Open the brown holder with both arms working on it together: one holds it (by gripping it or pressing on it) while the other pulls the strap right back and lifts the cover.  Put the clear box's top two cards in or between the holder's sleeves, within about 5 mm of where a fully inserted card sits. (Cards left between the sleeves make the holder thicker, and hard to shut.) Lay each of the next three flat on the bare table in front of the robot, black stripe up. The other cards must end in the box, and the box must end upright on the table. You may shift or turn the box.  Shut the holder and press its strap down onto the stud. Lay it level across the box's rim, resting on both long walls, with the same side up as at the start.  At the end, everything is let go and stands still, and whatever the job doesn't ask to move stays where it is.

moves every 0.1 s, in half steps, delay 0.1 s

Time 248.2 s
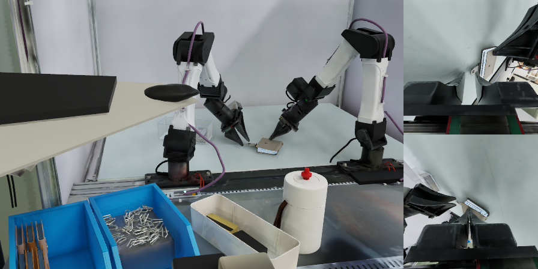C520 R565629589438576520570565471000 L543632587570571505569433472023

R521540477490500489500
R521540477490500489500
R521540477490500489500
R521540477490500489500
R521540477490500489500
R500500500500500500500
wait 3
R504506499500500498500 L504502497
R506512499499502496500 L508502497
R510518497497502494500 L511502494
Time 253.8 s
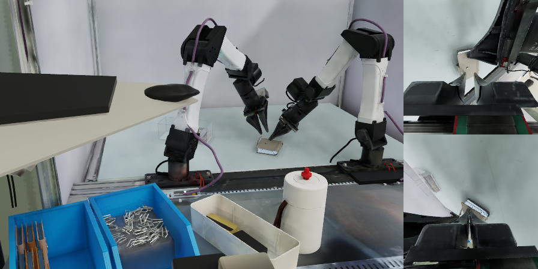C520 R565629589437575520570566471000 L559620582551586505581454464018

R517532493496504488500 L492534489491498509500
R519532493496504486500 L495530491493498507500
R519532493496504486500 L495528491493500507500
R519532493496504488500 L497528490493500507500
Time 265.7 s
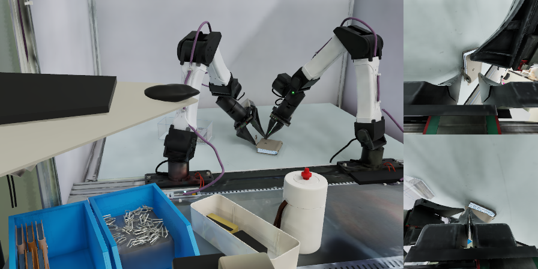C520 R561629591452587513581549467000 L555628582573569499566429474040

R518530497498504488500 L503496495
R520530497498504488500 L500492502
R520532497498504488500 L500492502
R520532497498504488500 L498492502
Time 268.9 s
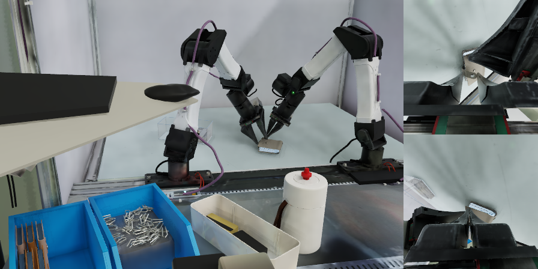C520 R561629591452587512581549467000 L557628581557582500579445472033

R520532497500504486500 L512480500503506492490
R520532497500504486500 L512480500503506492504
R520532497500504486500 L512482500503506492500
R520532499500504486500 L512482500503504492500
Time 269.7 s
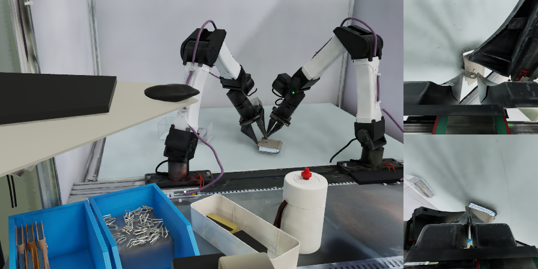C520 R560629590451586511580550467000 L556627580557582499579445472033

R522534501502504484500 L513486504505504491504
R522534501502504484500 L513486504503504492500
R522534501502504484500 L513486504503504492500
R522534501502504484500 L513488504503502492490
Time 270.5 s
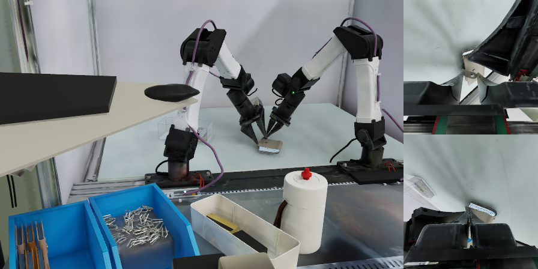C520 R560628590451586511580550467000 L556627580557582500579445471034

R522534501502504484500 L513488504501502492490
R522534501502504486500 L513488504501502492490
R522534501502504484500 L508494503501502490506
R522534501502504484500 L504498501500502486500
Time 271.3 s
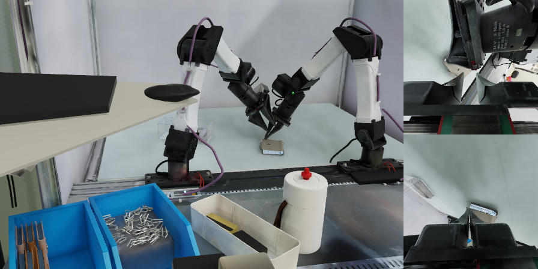C520 R561629591452587512581549467000 L566612581575566501560432459029

R520530499500504486500 L421654487471480547508
R520530499500504486500 L413666487467476553508
R520530499500504486500 L411670487466476556506
R520530499500504486500 L409672487466474558500
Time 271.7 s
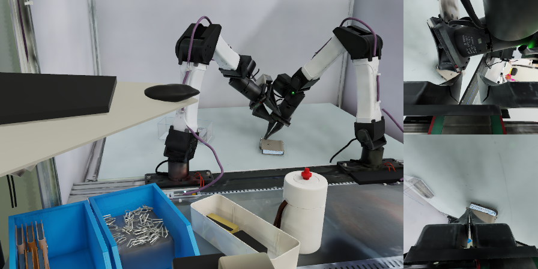C520 R561629591452587512581549467000 L569606582581559501553429454037

R520530499500504486500 L409672487466474558500
R520530499500504486500 L413670483466476558500
R520530499500504486500 L417658486470476555500
R520530499500504486500 L431630486477480550500
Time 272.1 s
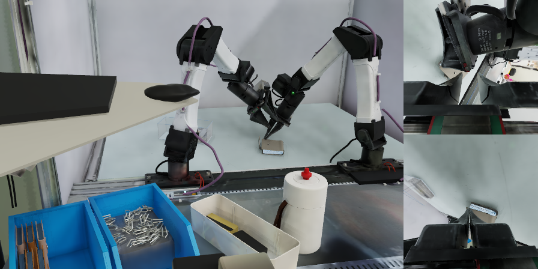C520 R561629591452587512581549467000 L566614581577563499558429460037

R520530499500504486500 L450590491486486541500
R520530499500504486500 L468552503496488529500
R520530499500504486500 L479528509503492522505
R520530499500504486500 L488518512507492517505
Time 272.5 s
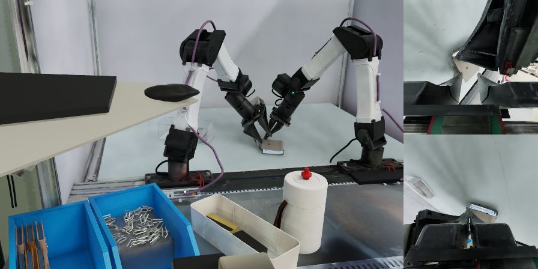C520 R561629591452587512581549467000 L560625578569572494568433469038

R520530499500504486500 L490516512506492515500
R522530499500504486500 L490514512506492515500
R522530499500504486500 L488514514506492515500
R520530499500504486500 L488514514506492513500
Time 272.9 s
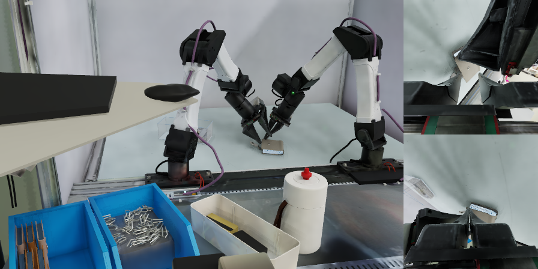C520 R561629591452587512581549467000 L560625578568573495569434470041

R520530499500504486500 L488514514506492513500
R522530499500504486500 L490512514506492513500
R522530499500504486500 L492512511506494513500
R520530499500504486500 L491510509503494510500
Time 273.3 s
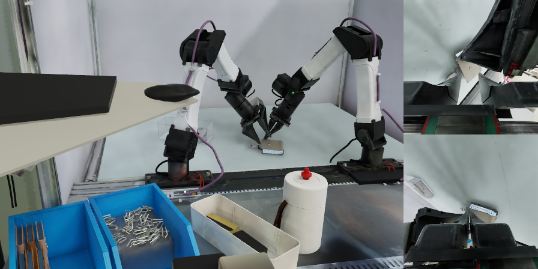C520 R561629591452587512581549467000 L559626579566575496571436470041

R522530499500504486500 L495504507503496508500
R522530499500504486500 L499502504
R522530499500504486500
R522530499500504486500 L504496501
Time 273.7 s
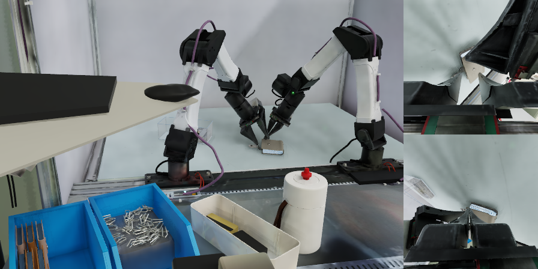C520 R561629591452587512581549467000 L558628580563578499574440471041

R522530499500504486500 L504496499
R522530499500504486500 L504494499
R522530499500504486500 L504494501
R522530499500504486500 L504494501
R522530499500504486500 L504494501
R522530499500504486500 L504494501
R522530499500504486500 L503494504
R512514498501502492500 L496484503
R502496500500500500500 L488472504500500500500
R502488500 L471474506501490496494
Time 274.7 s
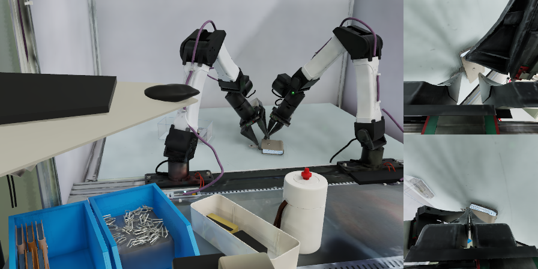C520 R561629591452587512581549467000 L558628579562578498575440471041

R502480500 L453474511503482492494
R516480484503494504500 L439482513504474489489
R530480467507488507500 L433492514506470485493
R543482449510484513500 L441508513506470483488
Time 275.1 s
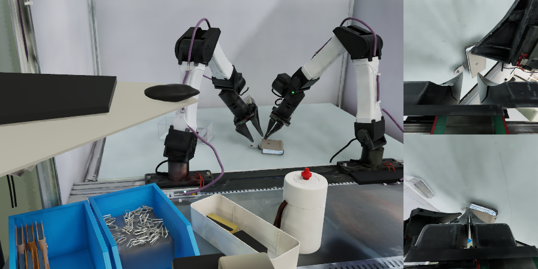C520 R561629590452587512581550468000 L551625580563578503576439477032

R548482438510480515500 L451516511508472483492
R533482453508484513500 L471510512508480485494
R518484461508484515500 L490506514510488486500
R507484467509484517500 L504500516510496488500
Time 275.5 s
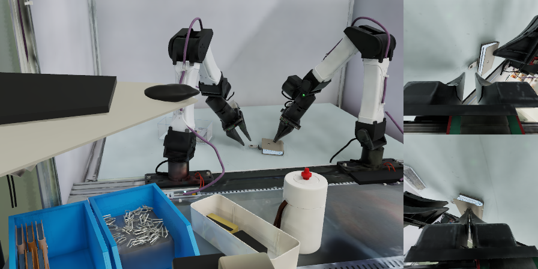C520 R568629583449585512582552475000 L543629580564576512577437488023

R507486463509484517500 L505504509508498489500
R507486463506486515500 L503508506505500491500
R504488469504488514500 L500512500503500493500
R500490476501490510500 L500516498
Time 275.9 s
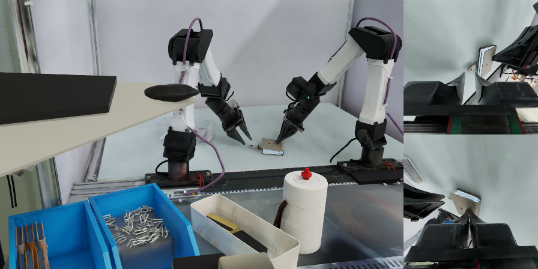C520 R569629580445582513580557481000 L544629582566574515575436487023

R499494482499492508500 L501524496
R499496482499494508500 L501526494
R499500482497494508500 L501526492
R499504482497494507500 L499520492
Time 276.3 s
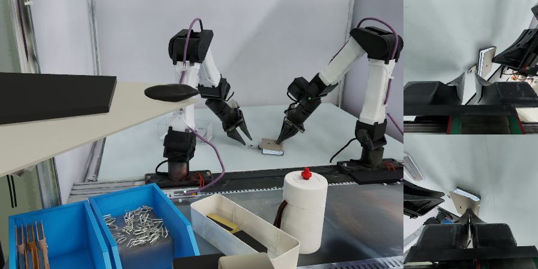C520 R570629579443581514580558483000 L544630583566573517575435486023

R502506484497496505500 L497516492
R502508484499496504500 L497516492
R502508484499496504500 L497516492
R502508484 L499514492
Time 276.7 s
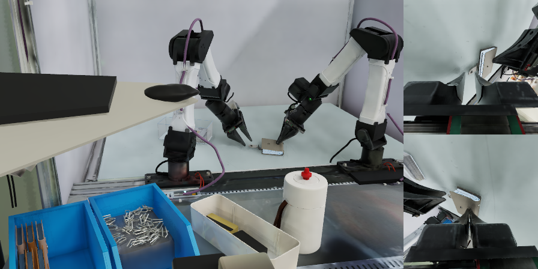C520 R569629579442580514578560483000 L544630582566573517575435486023

R504506483 L499508496
R504506483
R504506483
R504508483
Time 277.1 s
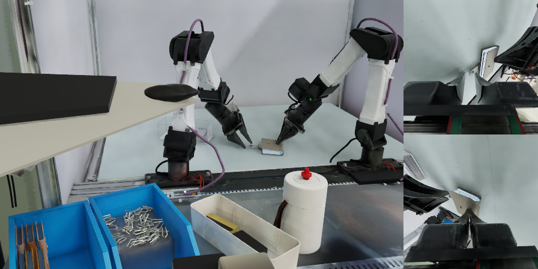C520 R569629579441580514578560484000 L544632581567572516574434486023

R504508483
R504508485
R504506485
R504508485
R504508483
R504508483
R504508485
R506510485496498499500 L506502497
R508514487497498496500 L514502496
R510516488497498494500 L519502495
R510518488497500492500 L522502497
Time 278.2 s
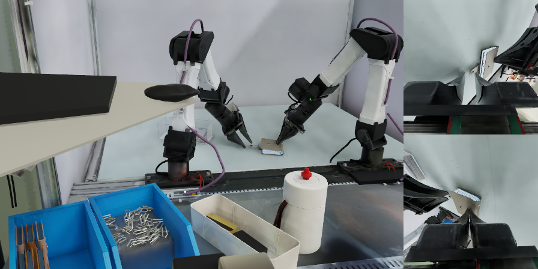C520 R569629579441580514578560484000 L544632582568572516574434487023

R513522490497500492500 L524502497
R515524492497500490500 L522502499
R515524492497500490500 L518498501
R515524492497500490500 L519496503
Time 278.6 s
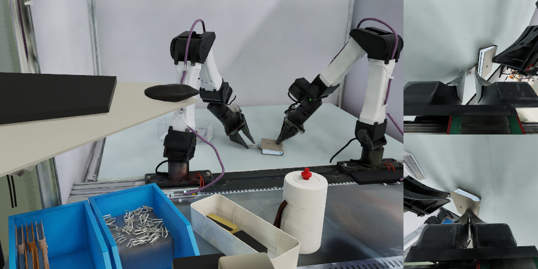C520 R569629579441580514578560484000 L546632580568572515573433487023

R515524492497500490500 L521490505
R515524492497500490500 L523484505505500505500
R515524492497500490500 L523476507505500507500
R515524492497500490500 L525470508503502510500
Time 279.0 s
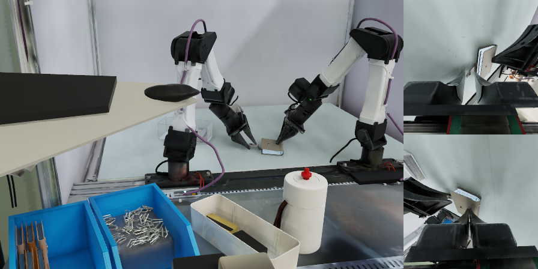C520 R569629579441580514578560484000 L548632579567573514574434488023

R515524492497500490500 L528462512504502512500
R515524492497500490500 L530458512504502514500
R515524492497500490500 L529462508502502516500
R515524492497500490500 L527470504503500518500
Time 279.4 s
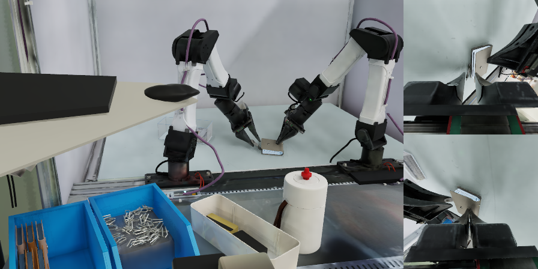C520 R569629579441580514578560483000 L552629579565575512576436486023

R515524492497500490500 L519476505502500516500
R515524492497500490500 L517482506502498514500
R515524492497500490500 L517484506500500514500
R515524492497500490500 L517486506500500514500
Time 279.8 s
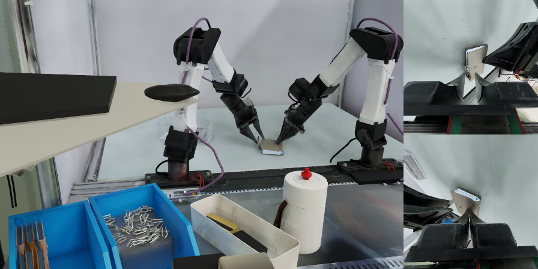C520 R569629579441580514578560483000 L554626579561578511579440485023

R515524492497500490500 L521488505500500516500
R515524492497500490500 L521490505500500516500
R515524492497500490500 L517492506502500516500
R515524492497500490500 L511494506502498512500
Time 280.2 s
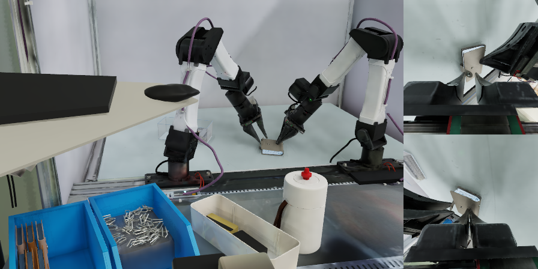C520 R569629579441580514578561483000 L557626578557581509582444485023

R515524492497500490500 L505494507503498508500
R515524492497500490500 L505494507503498506500
R515524492497500490500 L505492507503498506500
R515524492497500490500 L505492507503498506500
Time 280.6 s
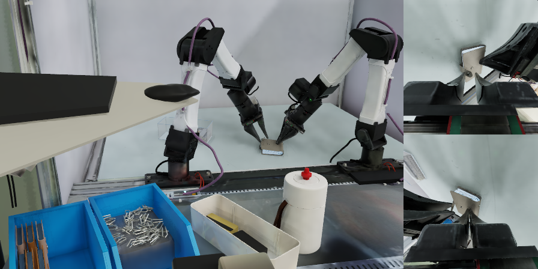C520 R569629579441580514578561483000 L557626578556583508583446485023

R515524492497500490500 L505494505
R515524492497500490500 L505494505
R515524492497500490500 L505496505
R515524492497500490500 L503496504
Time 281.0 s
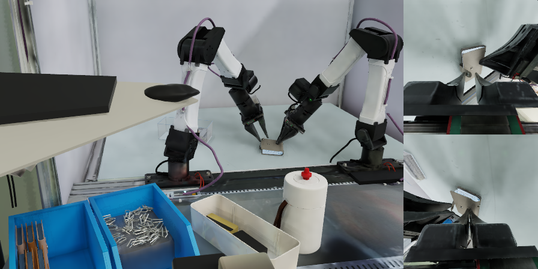C520 R569629579441580514578561483000 L558625579553584509584448485023

R515524492497500490500 L503498504
R515524492497500490500
R515524492497500490500
R515524492497500490500
R515524492497500490500 L504502501502502502500
R515524492497500490500 L506506501
R515524492497500490500 L508508501503500506500
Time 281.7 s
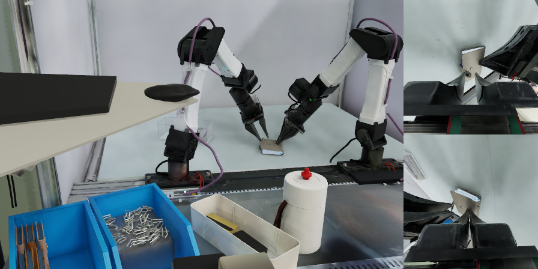C520 R569629579441580513578561483000 L558625579553584510584449485023

R515524492497500490500 L508510499503500506500
R515524492497500490500 L508512499503500508500
R515524492497500490500 L508514499501500508500
R515524492497500490500 L506512499501500506500
